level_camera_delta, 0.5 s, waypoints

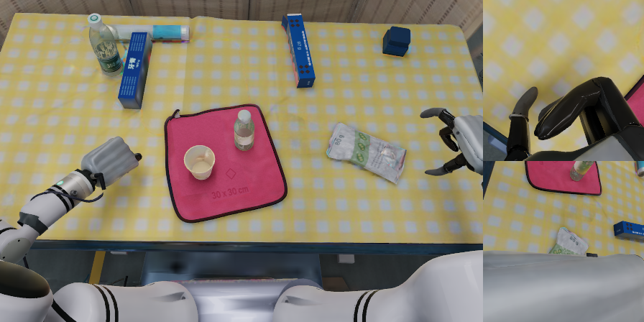R 405 627 316, -56 78 27, -9 -39 92, 104, tips -18 68 140, -23 160 135, -30 87 92, -42 91 72, -59 88 68. L -273 795 323, -13 98 15, 75 0 66, 69, tips 9 81 131, 24 138 140, 32 81 94, 39 80 74, 53 87 60. Camera 855, 3 92 40, 100 -4 0

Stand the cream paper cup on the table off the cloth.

L524471502501500500531t502489506i498513499
